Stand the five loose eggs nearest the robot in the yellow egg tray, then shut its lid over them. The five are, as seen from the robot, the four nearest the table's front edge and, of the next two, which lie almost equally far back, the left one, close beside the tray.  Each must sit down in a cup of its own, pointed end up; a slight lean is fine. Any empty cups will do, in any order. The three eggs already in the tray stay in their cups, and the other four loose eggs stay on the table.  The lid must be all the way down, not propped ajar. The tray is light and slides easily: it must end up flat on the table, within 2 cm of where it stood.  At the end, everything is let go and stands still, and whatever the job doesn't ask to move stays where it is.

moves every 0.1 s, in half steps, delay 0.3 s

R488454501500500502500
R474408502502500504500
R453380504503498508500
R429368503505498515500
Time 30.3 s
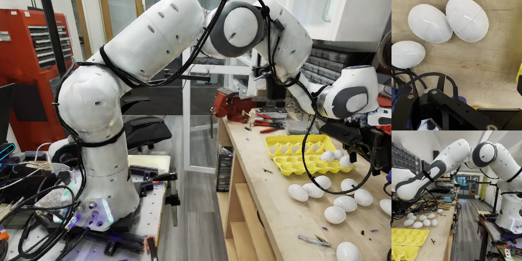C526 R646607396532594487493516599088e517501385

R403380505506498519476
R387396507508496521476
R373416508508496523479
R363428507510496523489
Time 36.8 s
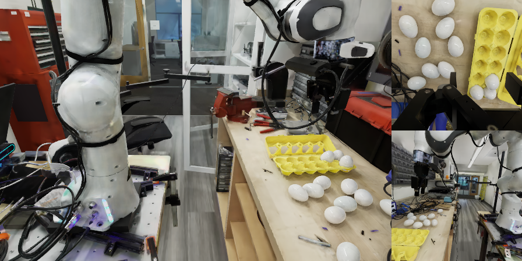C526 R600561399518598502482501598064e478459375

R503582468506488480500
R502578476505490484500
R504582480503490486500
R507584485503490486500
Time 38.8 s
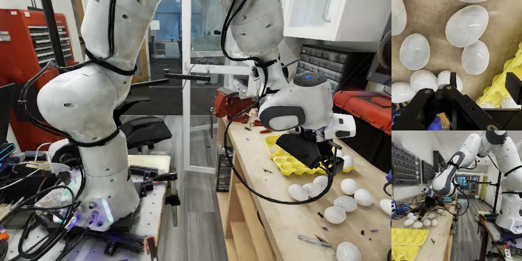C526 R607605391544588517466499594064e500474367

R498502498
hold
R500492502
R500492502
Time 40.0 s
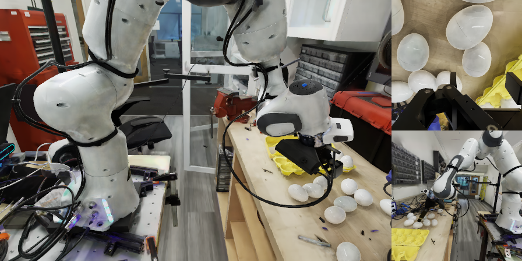C526 R608607391547587518464500593064e502476364

hold
hold
hold
R506518503
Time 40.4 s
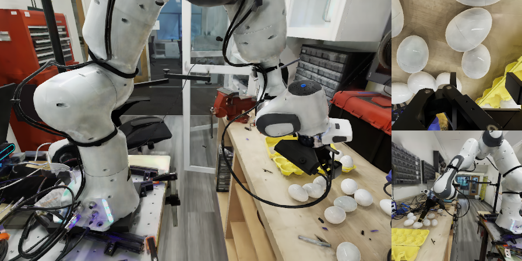C526 R607607391547587518464500593064e502476364

R510536503
R514548505
R516544505
R522540506
R526536506
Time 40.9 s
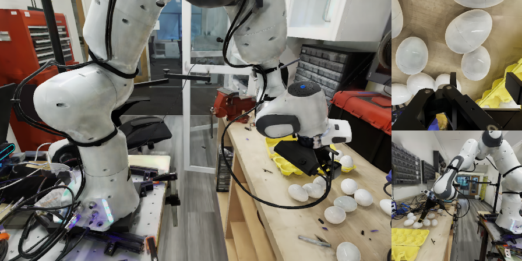C526 R607610391546587518463500593064e503477364

R526532506502500498500
R524530506
R524528506
R524528504
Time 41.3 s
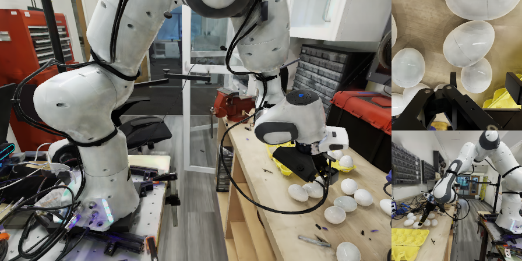C526 R607615392546587518463500593064e507481363

R524526504
R522524504
R520520504
R518514504
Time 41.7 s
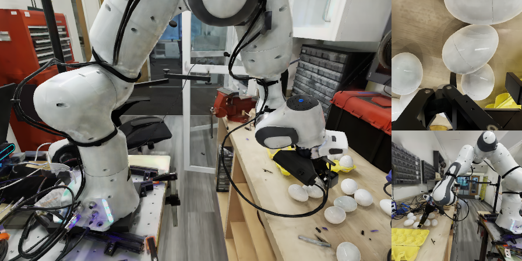C526 R608618392546587518463500593064e509483363

R516510503
R516508503
R514506503
R514508503
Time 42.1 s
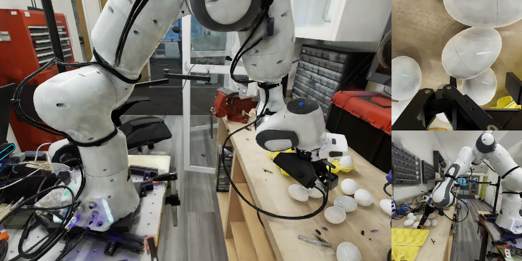C526 R609619392546587518463500593064e510485363

R512508503
R508506503
R506504503
hold
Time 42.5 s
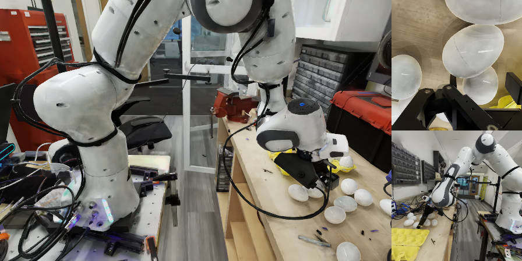C526 R610619392546587519464500593064e510485362

hold
hold
hold
hold
